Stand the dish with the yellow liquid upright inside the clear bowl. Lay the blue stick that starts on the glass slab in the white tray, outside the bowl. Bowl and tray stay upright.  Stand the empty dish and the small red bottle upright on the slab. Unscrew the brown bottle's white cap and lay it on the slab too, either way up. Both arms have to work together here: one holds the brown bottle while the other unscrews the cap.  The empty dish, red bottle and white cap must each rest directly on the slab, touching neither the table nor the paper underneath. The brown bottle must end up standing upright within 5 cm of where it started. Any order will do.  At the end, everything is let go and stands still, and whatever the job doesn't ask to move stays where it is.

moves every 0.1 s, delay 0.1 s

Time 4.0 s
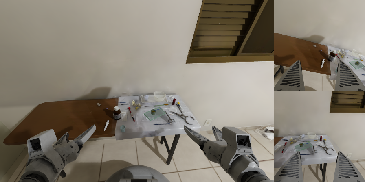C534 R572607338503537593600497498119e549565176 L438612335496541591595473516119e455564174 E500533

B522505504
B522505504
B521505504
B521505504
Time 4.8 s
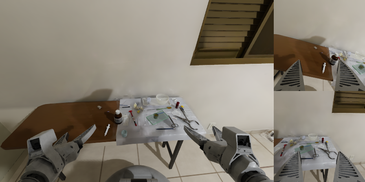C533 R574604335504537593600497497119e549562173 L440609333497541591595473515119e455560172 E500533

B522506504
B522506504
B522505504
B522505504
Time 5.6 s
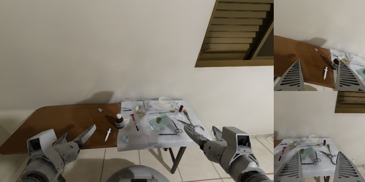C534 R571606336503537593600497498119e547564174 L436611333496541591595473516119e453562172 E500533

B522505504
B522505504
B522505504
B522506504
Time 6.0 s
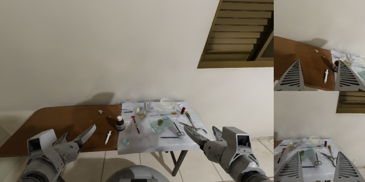C533 R573603336503537593600497498119e550561174 L439608332496541591595473516119e456560171 E500533

B522506504
B522506504
B521505504
B521505504
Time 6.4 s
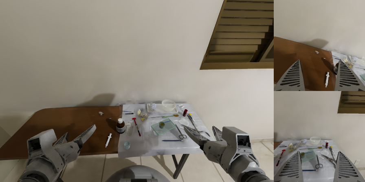C533 R571605338503537593600497498119e549563175 L437610334496541591595473516119e455562173 E500533

B521505504
B522505504
B522505505
B522505504
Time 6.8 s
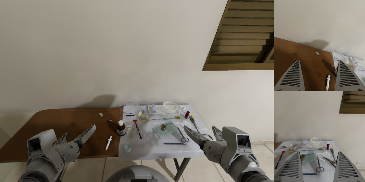C533 R573603336504537593600497497119e548561174 L438608333497541591595473515119e454560172 E500533

B522505504
B522505504
B522505504
B522505504
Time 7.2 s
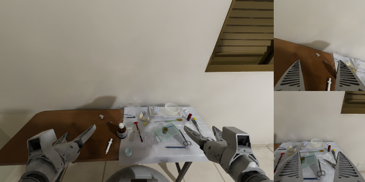C533 R575603338504537593600497497119e550561175 L441608335497541591595473515119e457560174 E500533

B522505504
B522505504
B522505504
B522506504
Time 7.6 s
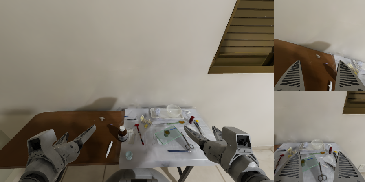C533 R576606340501537593600497500119e556564177 L441611334494541591595473518119e462563173 E500533

B522506504
B522506504
B522505504
B522505504
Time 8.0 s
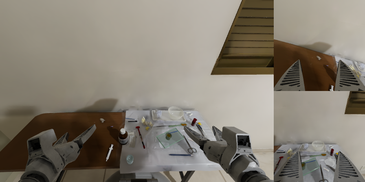C533 R573604336503537593600497498119e549562174 L438609332496541591595473516119e455561172 E500533

B522505504
B522505504
B522505504
B522505504
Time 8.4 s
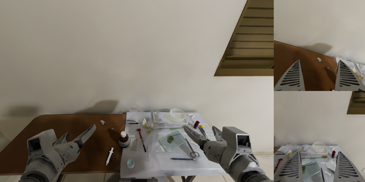C533 R572603336504537593600497497119e547561174 L438608334497541591595473515119e454559173 E500533

B522505504
B522505504
B522505504
B522505504
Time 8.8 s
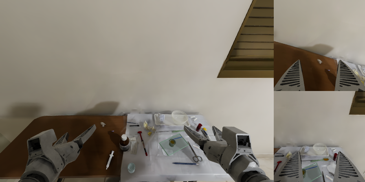C533 R573606338503537593600497497119e549564175 L439611335497541591595473515119e455563174 E500533

B522505504
B522505504
B522505504
B521505504
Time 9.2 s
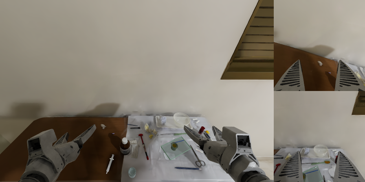C533 R575607341503537593600497498119e551565178 L441612337497541591595473516119e457564176 E500533

B521505504
B522505504
B522505504
B522505504
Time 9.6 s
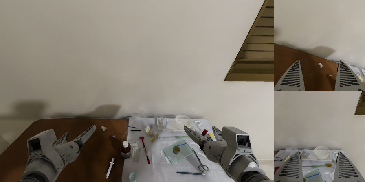C533 R577601335502537593600497499119e555559173 L442606330495541591595473517119e461558169 E500533

B522505504
B522505504
B517505503
B512504502
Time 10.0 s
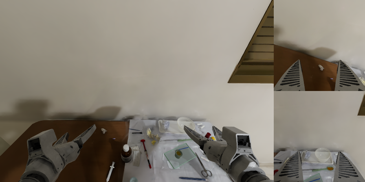C533 R575603337504537593600497497119e551561175 L441608335497541591595473515119e457560173 E500533

B507503501
hold
hold
hold
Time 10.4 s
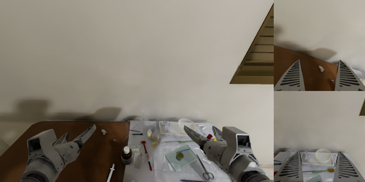C533 R579602336504537593600497497119e555560174 L445607333497541591595473515119e461559172 E500537

hold
E500599
E500599
E500555
E500512
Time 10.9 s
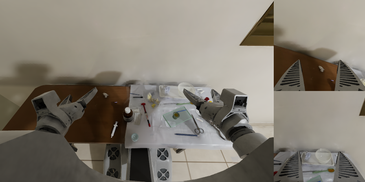C551 R577601336503537593600497498119e553559174 L442606333497541591595473516119e459558172 E500551

hold
hold
R500500500499497498500
R499501500497495497500
R497502500494489494487
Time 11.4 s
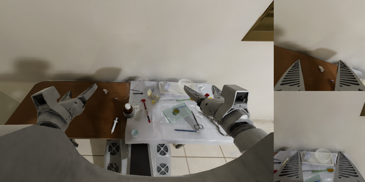C553 R573598335501539592600494501119e553558175 L439603332497541591595473515119e455554172 E500552

R496502499492485491487
R494501500491482488481
R493501501490480487489
R492501501490478487482
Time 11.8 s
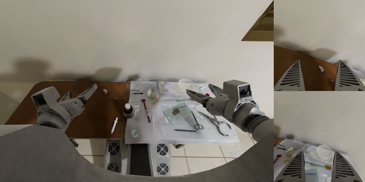C553 R573600334488553584594480526092e571567182 L439603332497541591595473515119e455554172 E500552

R492501501490478487489e580518545
R492503500490479487482e581504548
R493506499490479487489
R492508498490479486485
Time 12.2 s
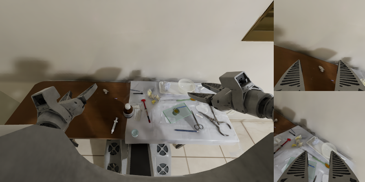C553 R570602333475567570578471556068e600571200 L439603332497541591595473515119e455554172 E500552

R493509497489479486492
R492510495489478486500
R492511496489479486500e548456553
R490513495489478486500e540452555
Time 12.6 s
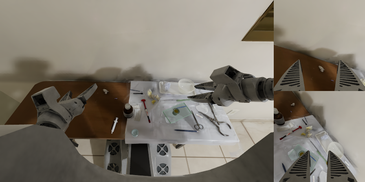C552 R566607331472582550552469579059e621560221 L439603332497541591595473515119e455554172 E500552

R490515494489478485500
R488517492489478485500
R487517491489478486500
R487516492489478486500
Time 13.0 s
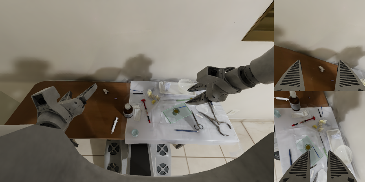C552 R563613328477592531525475593059e631546239 L439603332497541591595473515119e455554172 E500552

R487516493489478486500
R491506506493477485500e490521575
R490504509492474482500e488503590
R487504509491472481500e484489599
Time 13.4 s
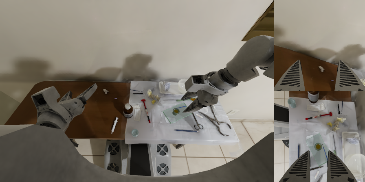C552 R559623321482597513504487599059e631544255 L439603332497541591595473515119e455554172 E500552

R485503509490469480500e480470609
R488503508491469479500e480464604
R494503508493470479500e480458598
R503499508495473479500e483453586
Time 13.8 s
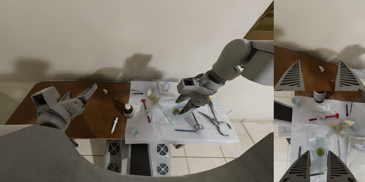C552 R552628320482598505495494600059e629548266 L439603332497541591595473515119e455554172 E500552

R511494509497476479500e487450573
R518491510500480481500e490451559
R523489513502485483500e494454545
R523487515503490486500e496462531
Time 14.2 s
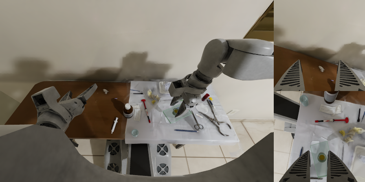C552 R550630318489599498481500598059e626545277 L439603332497541591595473515119e455554172 E500552

R517486517504494491500e498473520
R505486521505498497500
R501496509
R501500503
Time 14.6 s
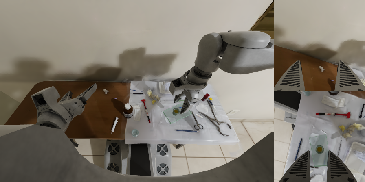C552 R555627322499600500474499597059e625536284 L439603332497541591595473515119e455554172 E500552

R501500501
hold
hold
hold
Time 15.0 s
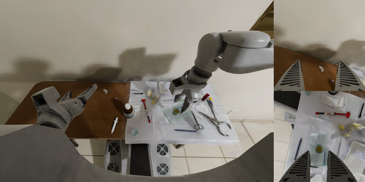C552 R555627322499600501474499597059e625537284 L439603332497541591595473515119e455554172 E500552

R500508501
R500516501
R500528499
R500536498e499507498
R500531496e499503500
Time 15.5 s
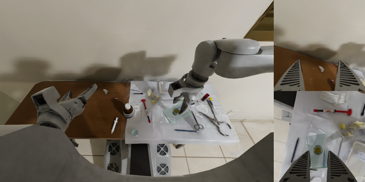C552 R556635323500600501474499597059e625539284 L439603332497541591595473515119e455554172 E500552

R498518498
R498508500500500501495
R498505497499500501495
R499503496499500501492
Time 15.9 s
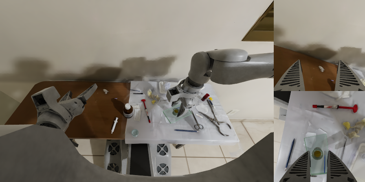C552 R555641324500600502474498597056e624540284 L439603332497541591595473515119e455554172 E500552

R499501496499500501492e500495502
R499501496499500500492e500495503
R498498502500499500492
R499500500500500500492
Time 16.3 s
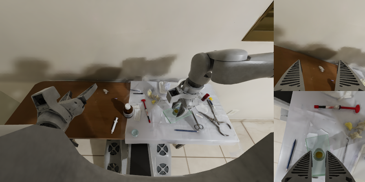C552 R555642323499600501474499597044e625539284 L439603332497541591595473515119e455554172 E500552

R500501499500500500492
R500501499500500500492
R501501498500500500492
R501501498500500500495
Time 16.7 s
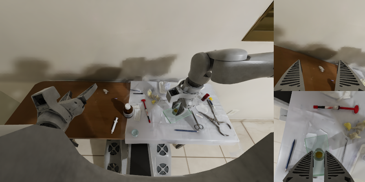C552 R555642323499600502474498596036e624539284 L439603332497541591595473515119e455554172 E500552

R501500498499500500495
R500500498499500500506
hold
hold
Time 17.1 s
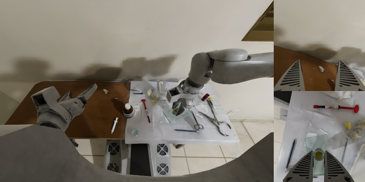C552 R555642323499600501474498597036e625538284 L439603332497541591595473515119e455554172 E500552

hold
R500492499
R500484500
R504471510
R509461520
R519468539e505475500
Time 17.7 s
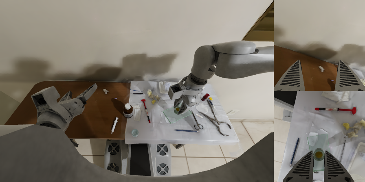C552 R556634323499600499474500596036e625535284 L439603332497541591595473515119e455554172 E500552

R528478554e503478502
R532481566503501500500
R533485563
R531488558
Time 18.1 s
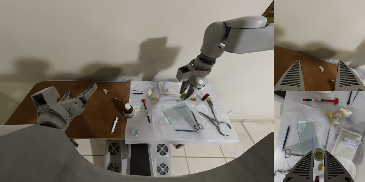C552 R567626343499600500474500597036e626528285 L439603332497541591595473515119e455554172 E500552

R529489555
R524492545
R519493536e492487515
R510500521e495487510
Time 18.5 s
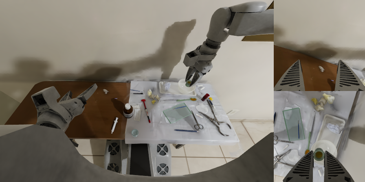C552 R579624361499600500475500597036e623526291 L439603332497541591595473515119e455554172 E500552

R504500518
R501502508
R500501503
hold
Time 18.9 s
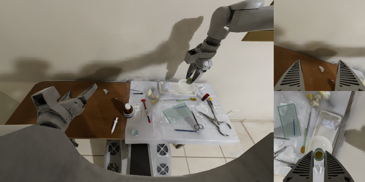C552 R581624367499600501475499597036e622524293 L439603332497541591595473515119e455554172 E500552

hold
hold
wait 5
R499507501
R498514501
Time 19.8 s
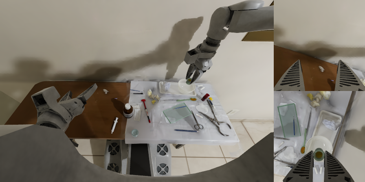C552 R581625367499600501474499597036e622524293 L439603332497541591595473515119e455554172 E500552

R498528499
R499538498
R500536496e496506505
R501529496e496503505
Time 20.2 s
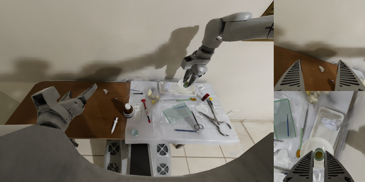C552 R580636367499600501475499597036e620527295 L439603332497541591595473515119e455554172 E500552

R500515502
R500510501
R500507498
R500503498
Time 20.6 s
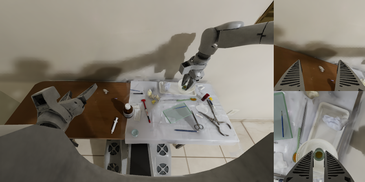C552 R580643367499600501474499597036e619529296 L439603332497541591595473515119e455554172 E500552

hold
hold
R501501499
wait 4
R500500499500500500514 L506503496499504502500
R500500499500500500512 L512506491498507503500
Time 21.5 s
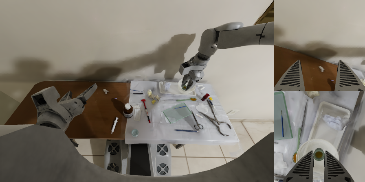C552 R580643367499600501474499597040e619529296 L440603332498541591596474514119e452553171 E500552

R500500500500500500507 L524514481495516506489e456477489
L535520473493522509489e442471489
R500493500 L547525467491528511486
R500486500e502488500 L549528464490530512491
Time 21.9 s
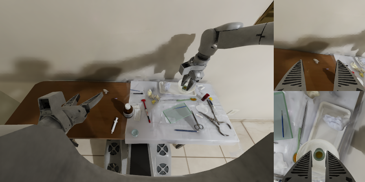C553 R580643367499600501474499597046e619528296 L449608325514547587598483493105e439547169 E500552

R500478500e503484498 L550528463490531513485
R499471504 L550526463491531512490
R494469487501500500495 L549525462491531512486
R490470471501500500495 L548525463491531512491
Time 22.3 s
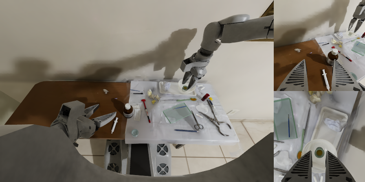C553 R578634363499600500474500596045e622524293 L470620308540565565586497450083e414543177 E500552

R485479455501501499492 L548523466492531512487
R482489445502501499492 L546522468492530512491
R482499445502501500492 L537518474494526511490
R483504453502501500492 L527513483497521510494
